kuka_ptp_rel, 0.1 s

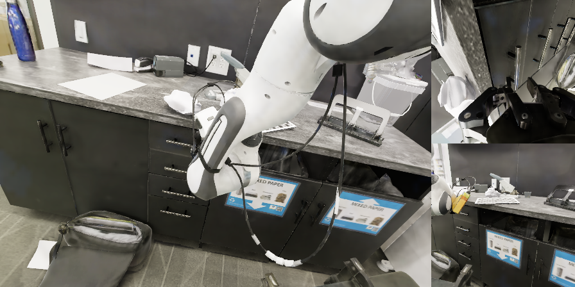R joints 30 50 -7 -118 9 221 -63, 674 257 -53, 78 21 -59, -63 25 -73, 37. Camera 32 367 358, 82 -24 -52, -18 -97 18

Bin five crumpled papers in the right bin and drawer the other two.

PTP_REL {A1 0.04, A2 1.64, A3 -0.21, A4 2.67, A5 -0.01, A6 -1.28, A7 -0.33}
GRIP(36.2)
